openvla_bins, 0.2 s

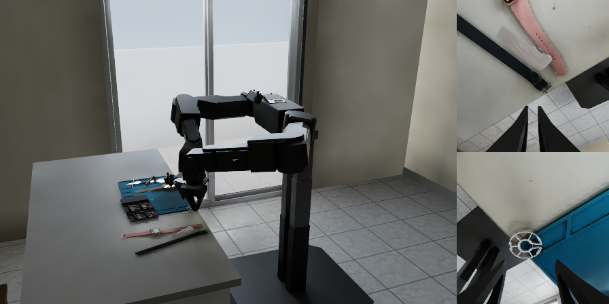R -141 171 1741, -1 94 34, -96 -10 26, 57. L -109 184 1539, 1 94 34, 28 -33 90, 11. Base. Camera 805, 0 -94 -34

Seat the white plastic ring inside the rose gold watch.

128 132 127 128 127 128 148 128 128 128 128 128 128 27 128 128 128
